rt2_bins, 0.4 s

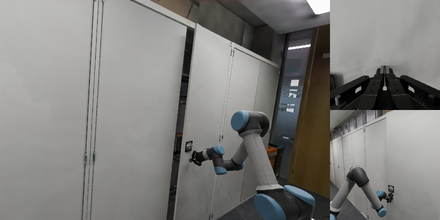R 694 -6 125, 82 8 -57, -57 -6 -82, 1. Camera -175 969 638, 80 -60 -9, -59 -80 10

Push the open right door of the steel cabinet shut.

0 141 129 128 128 128 124 254
